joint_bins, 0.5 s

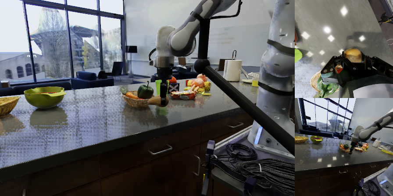R joints 25 -4 5 -147 1 144 -15, 390 218 48, 1 0 -100, -68 74 0, 63. Camera -225 815 279, 76 -61 -24, -63 -78 0

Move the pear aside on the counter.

127 128 130 129 127 127 131 67
